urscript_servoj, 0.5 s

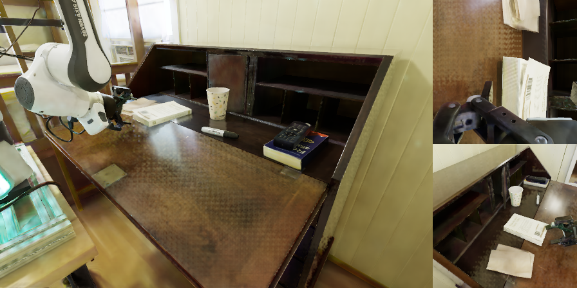R joints -25 9 23 -171 157 115 -84, 400 80 38, 84 34 -42, 45 1 90, 84. Camera 60 -665 299, 65 60 -47, 68 -73 0
servoj([-0.4431, 0.1626, 0.3972, -2.9903, 2.7401, 2.0088, -1.4706])
rq_move(0)

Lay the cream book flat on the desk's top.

servoj([-0.4442, 0.2720, 0.3693, -2.9629, 2.7443, 1.9328, -1.5532])
rq_move(1)
